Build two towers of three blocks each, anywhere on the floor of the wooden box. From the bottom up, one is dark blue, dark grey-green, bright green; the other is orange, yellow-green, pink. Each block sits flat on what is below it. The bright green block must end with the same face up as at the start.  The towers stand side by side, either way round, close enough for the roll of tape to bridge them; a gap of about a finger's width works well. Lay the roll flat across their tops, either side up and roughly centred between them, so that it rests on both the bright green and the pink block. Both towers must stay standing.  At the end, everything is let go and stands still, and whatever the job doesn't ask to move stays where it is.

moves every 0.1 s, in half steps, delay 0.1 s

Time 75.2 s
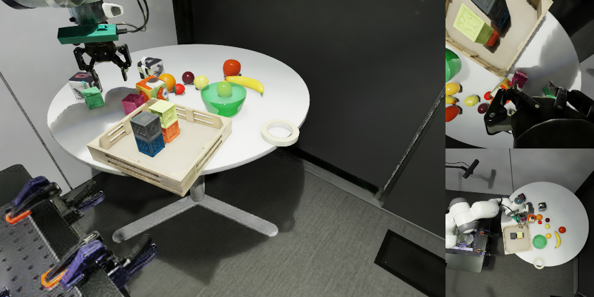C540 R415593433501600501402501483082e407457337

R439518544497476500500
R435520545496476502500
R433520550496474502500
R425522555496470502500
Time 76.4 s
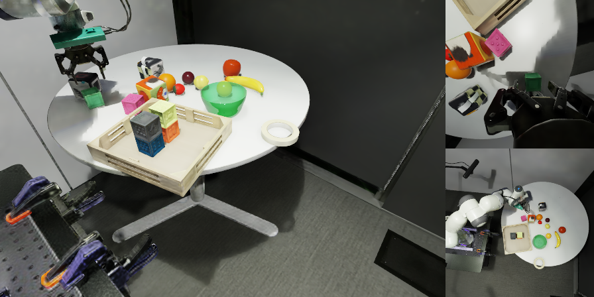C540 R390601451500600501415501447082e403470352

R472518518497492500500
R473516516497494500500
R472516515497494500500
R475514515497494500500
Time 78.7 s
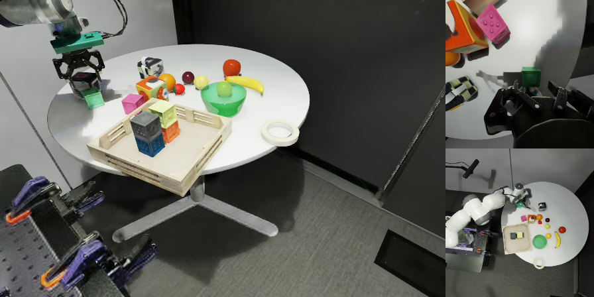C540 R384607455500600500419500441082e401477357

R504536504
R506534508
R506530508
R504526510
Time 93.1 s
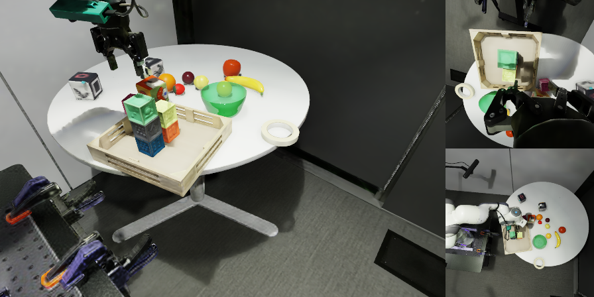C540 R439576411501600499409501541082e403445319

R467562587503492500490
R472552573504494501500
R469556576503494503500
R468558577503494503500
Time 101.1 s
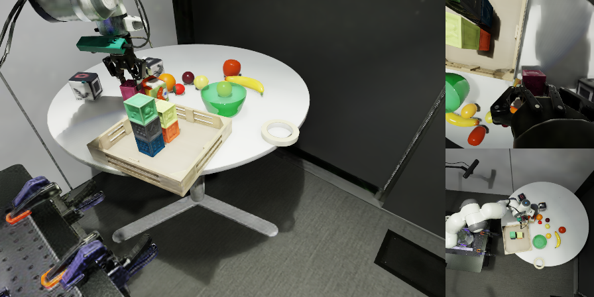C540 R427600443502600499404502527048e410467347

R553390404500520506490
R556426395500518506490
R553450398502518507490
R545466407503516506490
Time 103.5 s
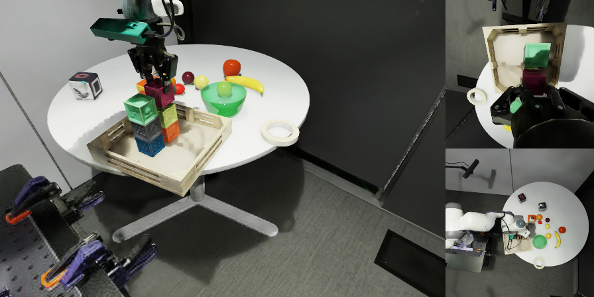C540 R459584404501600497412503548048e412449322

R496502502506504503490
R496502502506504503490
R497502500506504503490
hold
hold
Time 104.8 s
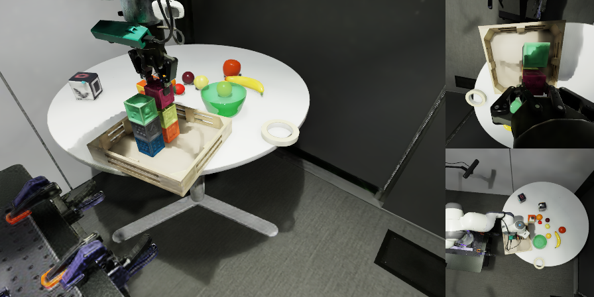C540 R459585405500600500413500550048e412449322

R500514500
R499516501
R500514503
R502514504
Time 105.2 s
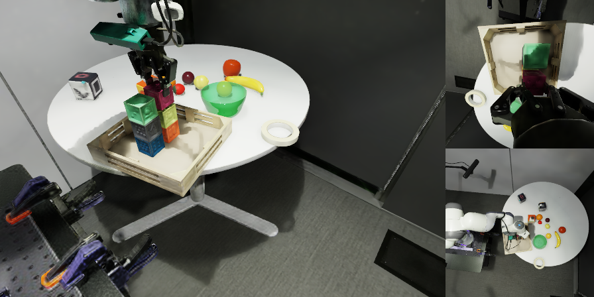C540 R459586404500600500413500550048e412449322

R502512504
R502512504
R502512504
R503510506
R503510506
R503508506
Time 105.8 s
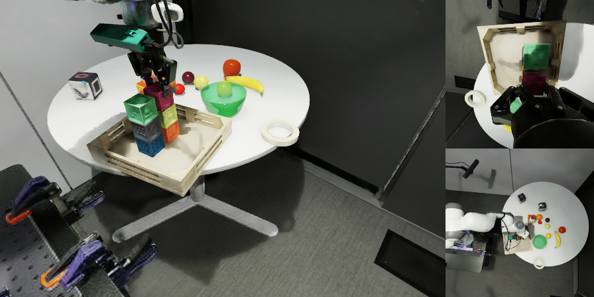C540 R459586404500600500413500550048e412449322

R503504506
R503502506
R503498506
R504498504
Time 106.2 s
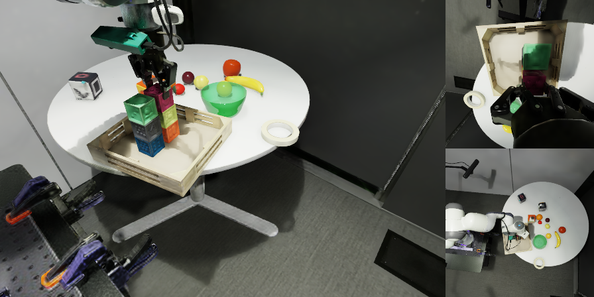C540 R459587404500600500413500550048e412449323

R504498504
hold
hold
hold
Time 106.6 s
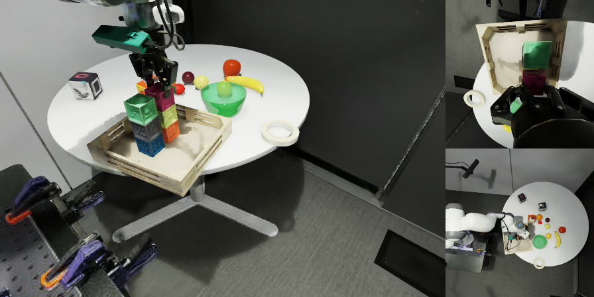C540 R459587405500600500413500550048e412449323

hold
hold
hold
hold
R500498497499500499534
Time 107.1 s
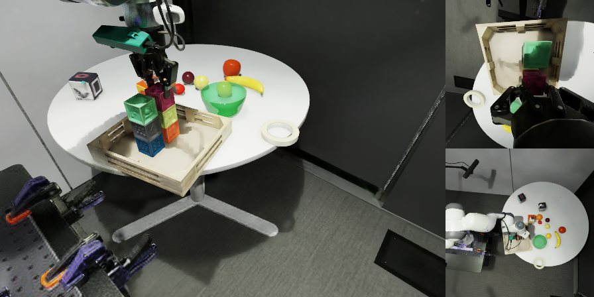C540 R459587405500600500413500550048e413450323

R500498497500500500534
R499500499500500500534
R499498499500500500528
R499498499500500500514
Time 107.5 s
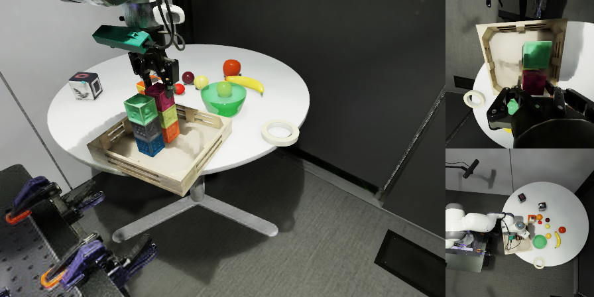C540 R459587405500600500413500550075e413450323

R500498500
R500498500
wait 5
R501470496500498500500
R504442493
R538418492501482499500
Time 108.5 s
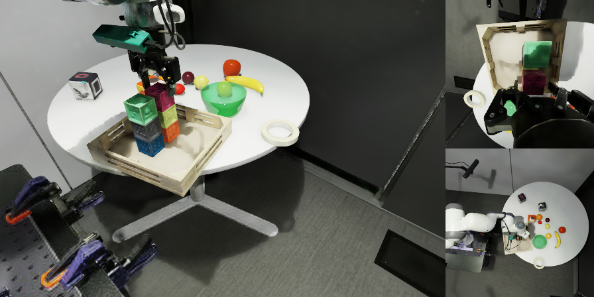C540 R459586405500600500413500550082e412449323

R572402491501468499500
R595428491501464499500
R603464491501466501500
R602498495501468501500
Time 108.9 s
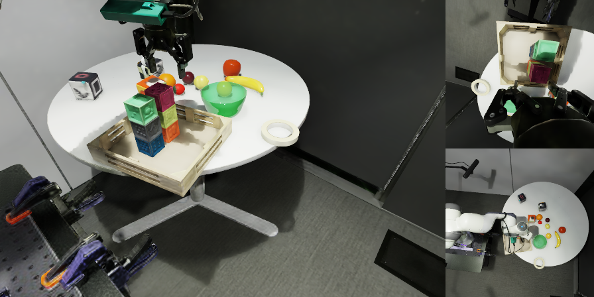C540 R469574404501600500407501538082e412447319

R572516503500478503500
R570534508500478503500
R572544511500474503500
R585548509500470503500
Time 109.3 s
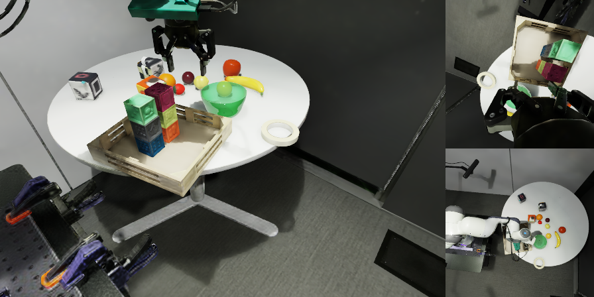C540 R481573402501600500403501525082e416449320

R574542507500476503500
R579544507501476501462
R582546507501474501462
R589548508500470500462
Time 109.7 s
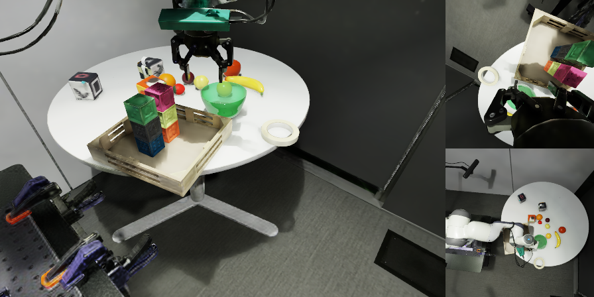C540 R491578402501600500401501513074e423454323

R574540507500476500478
R577544507500476500495
R581546505500474500500
R589550505500470500500
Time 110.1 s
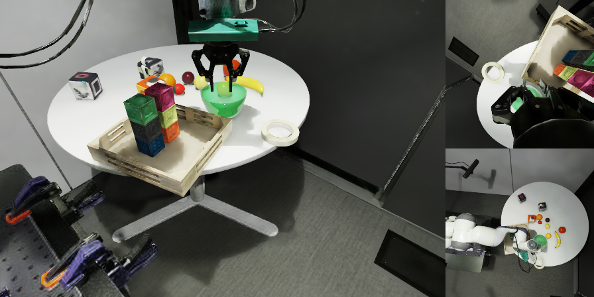C540 R502583402501600500400501500044e430460326

R574542504500476503500
R577546507500476503500
R581550508501474501500
R588554509501470501500
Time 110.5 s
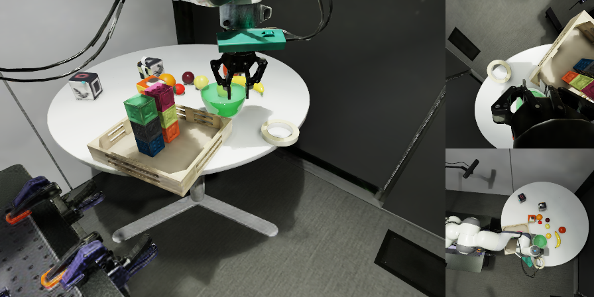C540 R513588401501600499401501488044e436466328

R571548510501476501500
R568556510501476501500
R565562510501474501500
R562562510501474501500
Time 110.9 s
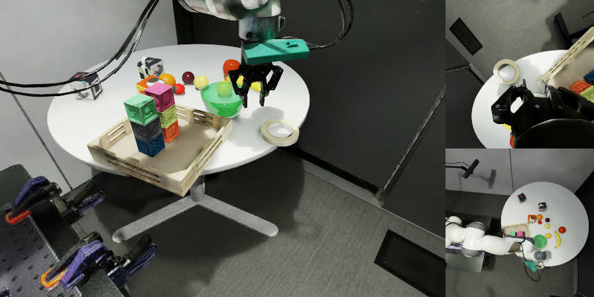C540 R523594400501600499403501476044e443475329

R558560511503476503500
R543546510503484503500
R531542511504488501500
R523538511504490501500
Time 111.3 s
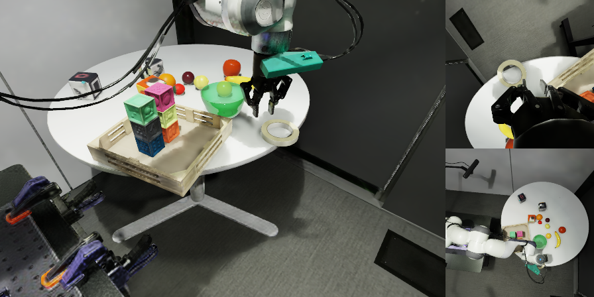C540 R530601400501600499406500466044e448483331

R516536510504492501500
R514534508503492500500
R516534507503492500500
R516532507504494501500
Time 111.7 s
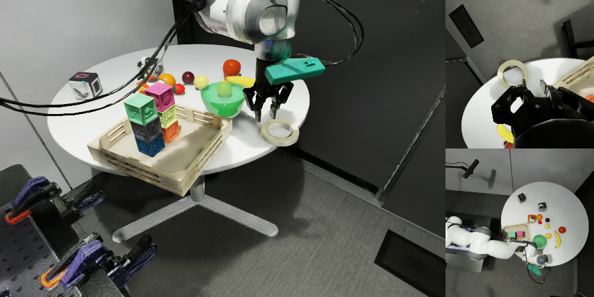C540 R531605400500600498407500463044e449486331

R516532510504494501500
R516532507504494501500
R514530508504494501500
R512524508504496501500
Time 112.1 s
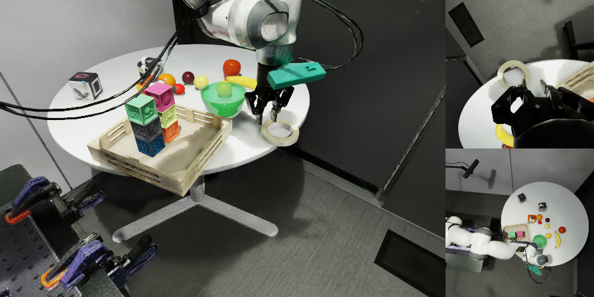C540 R532608401500600498408499461044e450489332

R510518507
R507514507
R507512507
R506512506
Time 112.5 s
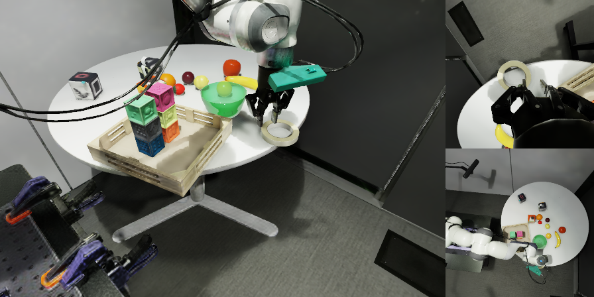C540 R533609401500600498408499460044e451490332

R507510504
R506510503
R506506503
R502502504
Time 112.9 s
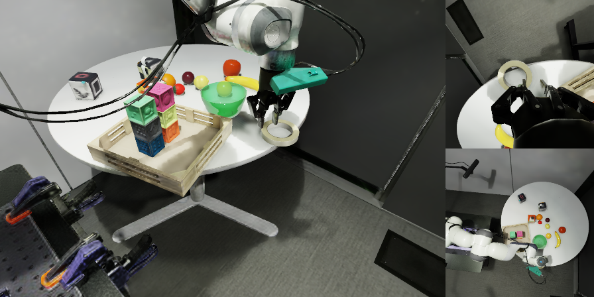C540 R533610401499600500409499460044e452492331

R499500504
R497498503
hold
hold
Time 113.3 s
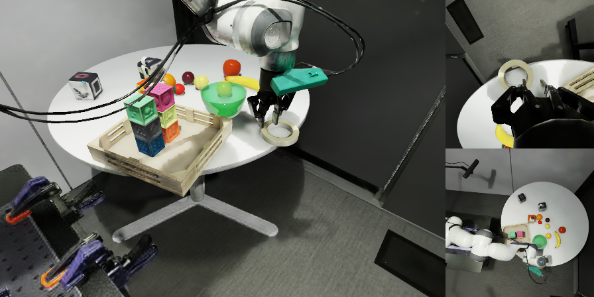C540 R534611402499600500409500459044e452493331

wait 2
R501516499
R506532500
R506534500
R507540501
R510538501
R510534501
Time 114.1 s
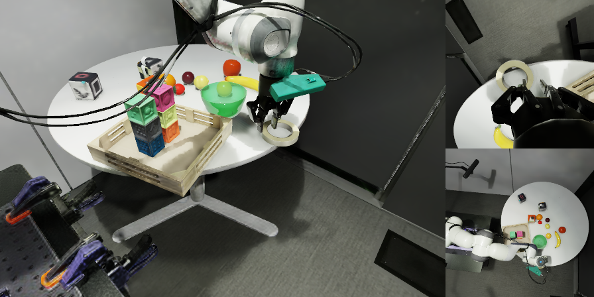C540 R533615401499600500409499459044e453495332

R510528501
R510524501
R508522500
R506520500
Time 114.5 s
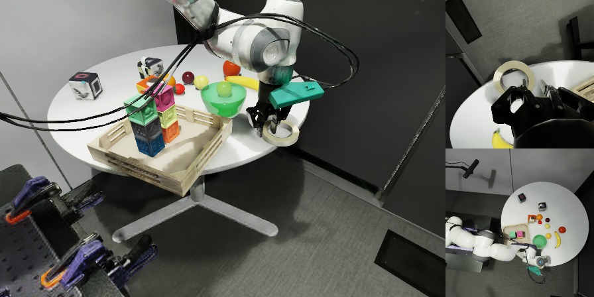C540 R533619401499600500409499459044e454498332

R504522498
R504516498
R507512498
R507506498
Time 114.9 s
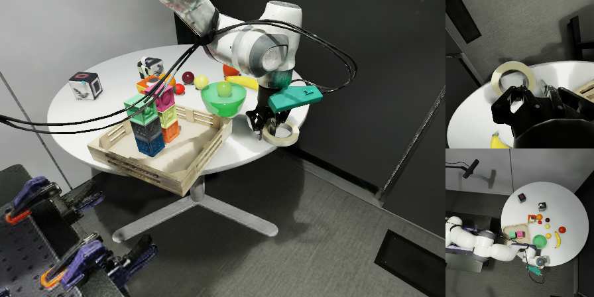C540 R533621401499600501409499459044e454499332

R507504498
R508502500
R506502500
R506502500
R503504500
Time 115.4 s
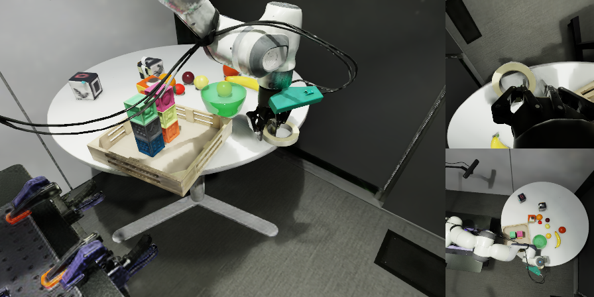C540 R534622401499600500409500459044e454499332

hold
hold
hold
hold
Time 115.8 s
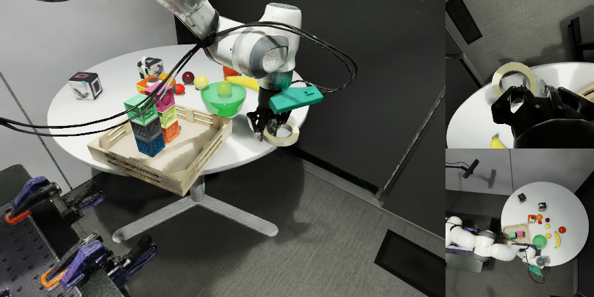C540 R534622401500600500409500459044e454500333

hold
hold
R499498501500500500460
R499498501500500500460
R499498501500500500460
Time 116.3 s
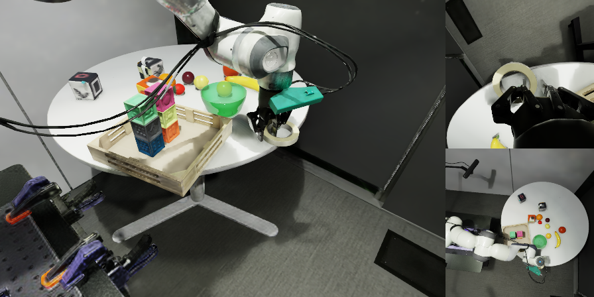C540 R534622401500600500409500459035e454500333

R497498500500500500473
R497500497500500500479
R497500497500500500479
R499500499500500500479
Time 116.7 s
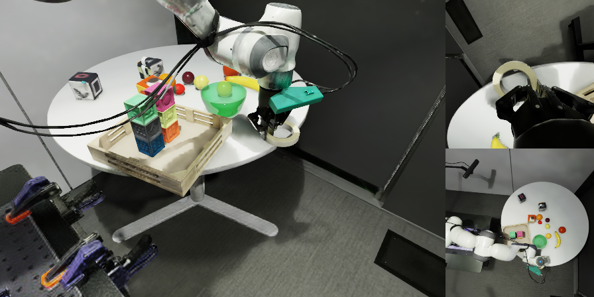C540 R534622401500600500409500459020e454499333

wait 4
R493470496
R489442495
R473398494
R456362491
R425344486
R426378482
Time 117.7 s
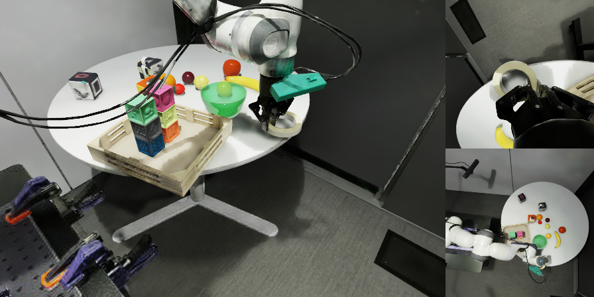C540 R534612403502600501409502458020e452493332

R408384478497504506490
R389398474497504506490
R369400475499504504490
R364412475499504504490
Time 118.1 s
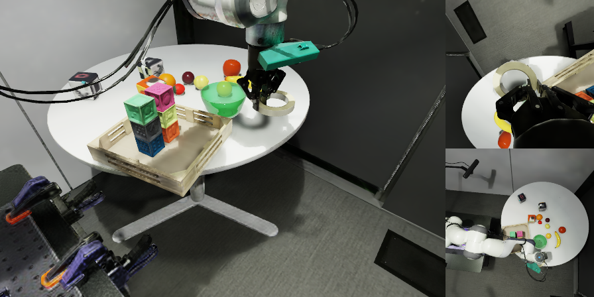C540 R525595402502600500409502458020e445476328

R369422475
R378432475
R408452478503504503490
R410458481503504503490
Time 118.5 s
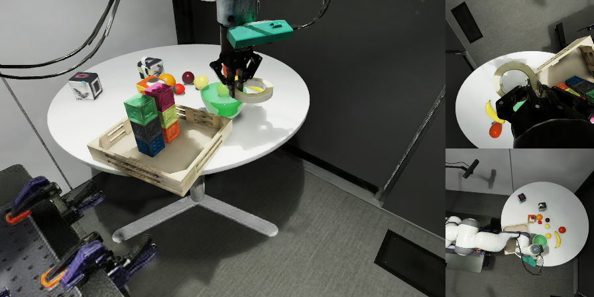C540 R509585400501600498410500457020e435463324

R408462484506506503490
R398460485506506503490
R412464488504506501490
R409460485504506501490
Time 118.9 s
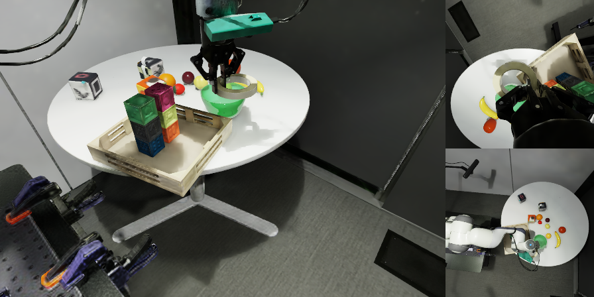C540 R498581398501600499410500457020e429456321

R405458487504506501490
R396456484504504501490
R413462486
R409460485
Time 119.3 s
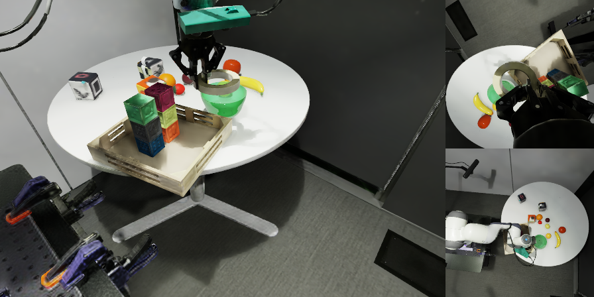C540 R486577397500600498410500457020e422451318

R406460485504506501490
R398458485504506501490
R415464488503506500490
R412464485503506500490
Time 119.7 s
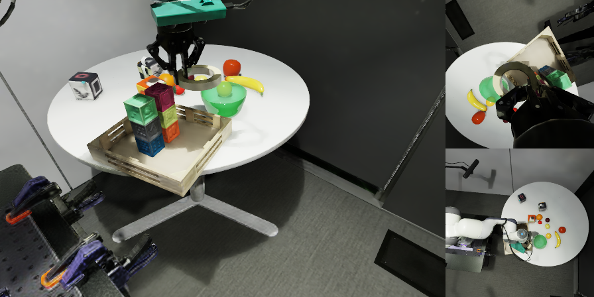C540 R475573396500600498410499457020e414446315

R408464484503506500490
R398464483504504501490
R415468485506504500490
R413480484504504498490
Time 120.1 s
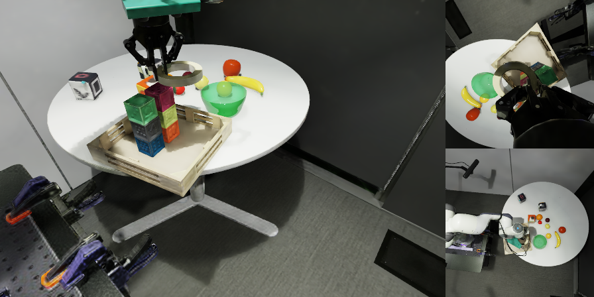C540 R463570395500600498410499457020e407443311

R415492482504506498490
R415500485503506500490
R422502486504506501490
R440508490504504501490
